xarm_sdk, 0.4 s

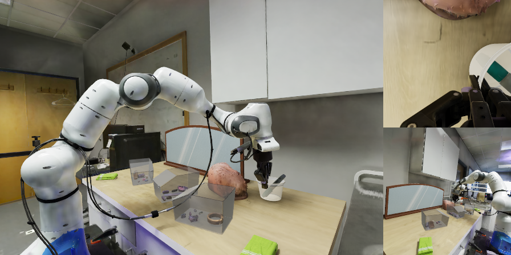R 632 -390 72, 16 0 -99, 99 1 16, 6. Camera -133 -703 352, 72 69 -4, 69 -72 -3
arm.set_servo_cartesian([632.2, -390.3, 72.0, 170.8, 0.3, 90.4])
arm.set_gripper_position(59)

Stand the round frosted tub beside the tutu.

arm.set_servo_cartesian([626.4, -389.3, 65.6, 171.0, 0.1, 90.3])
arm.set_gripper_position(2)
